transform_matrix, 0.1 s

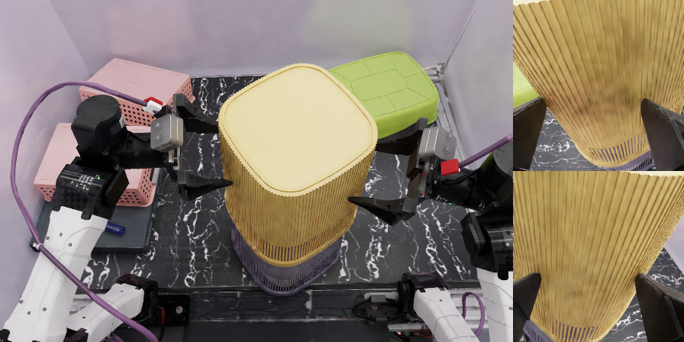R 135 -139 406, 32 95 -1, 92 -30 25, 92. L 173 90 408, 7 -100 -6, -97 -6 -24, 92. Camera -193 23 952, 52 2 -85, -1 -100 -3
right matrix: -0.229 0.920 0.317 0.135 0.089 -0.305 0.948 -0.139 0.969 0.245 -0.012 0.406; gripper: 0.092
left matrix: -0.232 -0.970 0.073 0.173 -0.071 -0.058 -0.996 0.090 0.970 -0.237 -0.056 0.408; gripper: 0.092

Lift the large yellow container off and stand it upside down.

right matrix: -0.148 0.945 0.291 0.141 0.061 -0.285 0.957 -0.136 0.987 0.159 -0.015 0.453
left matrix: -0.167 -0.986 0.026 0.165 -0.046 -0.019 -0.999 0.082 0.985 -0.168 -0.042 0.457
